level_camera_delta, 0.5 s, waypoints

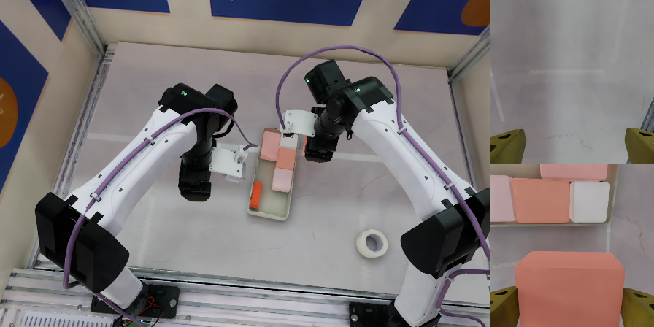R 181 664 341, -5 98 19, 17 -18 97, 65. L -93 645 232, -6 99 -11, -2 -11 -99, 71. Camera 802, 1 92 39, 100 -1 0

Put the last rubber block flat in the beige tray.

R425515475496504496489 L420500505503494496502
